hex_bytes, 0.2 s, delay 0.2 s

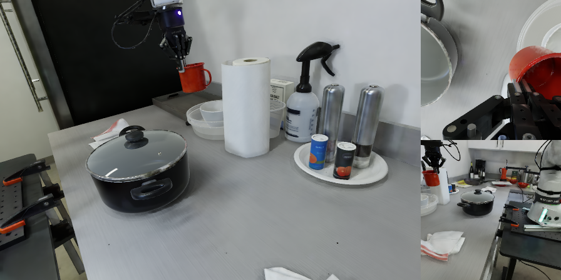R -97 125 766, 11 99 -4, 59 -3 81, 4. Camera 396, -4 44 90, 100 9 0

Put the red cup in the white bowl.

89296B98D8067D884CFF2
